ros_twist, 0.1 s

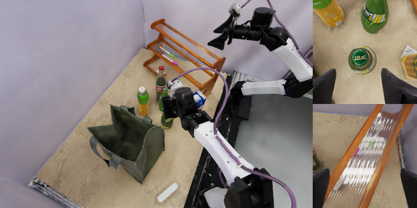R 244 -328 398, 99 -2 -17, 0 -99 11, 90. L 302 27 216, 59 -55 -59, -68 -73 -1, 58. Camera 177 438 874, 25 -50 -83, -90 -44 0

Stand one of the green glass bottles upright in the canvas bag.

right_twist: {linear: {x: 0.000, y: 0.000, z: 0.000}, angular: {x: 0.00, y: 0.00, z: 0.00}}
right_gripper: {position: 0.090}
left_twist: {linear: {x: 0.019, y: -0.016, z: -0.026}, angular: {x: 0.00, y: 0.00, z: 0.00}}
left_gripper: {position: 0.058}
